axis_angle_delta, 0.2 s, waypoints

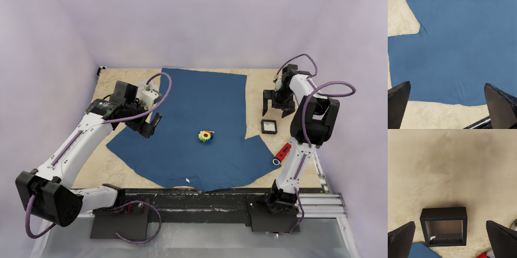R 414 -381 56, 14 -2 -99, -11 -99 0, 88. L 276 208 180, 44 -25 -86, -57 -82 -6, 89. Camera -110 11 855, 48 0 -88, 0 -100 0

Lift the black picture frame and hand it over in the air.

right position: -2.5 0.9 -0.1; rotation: 0.11 0.99 0.11 9.2; gripper: 8.9
